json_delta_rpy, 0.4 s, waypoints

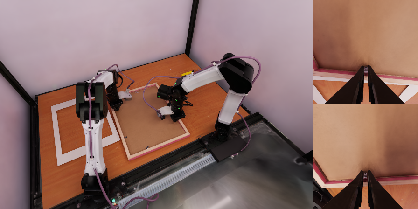R 193 -147 24, 0 2 -100, 98 -18 0, 8. L 409 115 24, 0 1 -100, -100 -9 0, 7. Camera -250 178 782, 59 -29 -76, -44 -90 0

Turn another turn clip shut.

{"right": {"position": {"x": 0.2, "y": -2.3, "z": 0.0}, "rotation": {"roll": -0.5, "pitch": -0.3, "yaw": 1.9}, "grip": 0.23}, "left": {"position": {"x": 1.3, "y": 2.2, "z": -1.0}, "rotation": {"roll": 0.0, "pitch": -0.2, "yaw": -2.0}, "grip": 0.22}}
